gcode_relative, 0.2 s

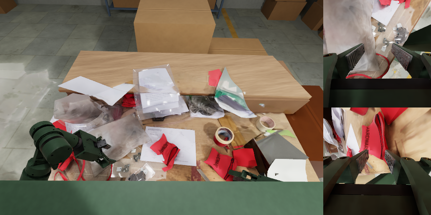R 284 -357 48, 44 55 -71, -39 -59 -71, 42. L 353 232 143, 14 -26 -96, -88 -47 0, 68. Base. Head 0 54. Camera 115 0 849, 58 0 -81, 0 -100 1

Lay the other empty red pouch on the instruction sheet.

T1 G91 G1 X9.9 Y-14.1 Z2.5 A2.1 B-3.3 C-6.0 S35.9
T2 G91 G1 X0.0 Y0.0 Z0.0 A0.0 B0.0 C0.0 S70.1
